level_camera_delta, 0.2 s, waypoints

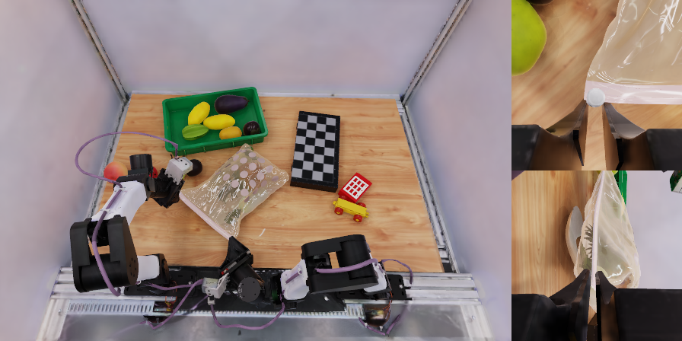R -68 889 281, -66 19 73, -2 -97 23, 4. L -254 909 437, 38 82 42, 75 -1 -66, 14. Camera 959, 0 86 51, 100 -1 0

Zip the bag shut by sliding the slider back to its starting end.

R502500501500500499496 L498498502501499500511
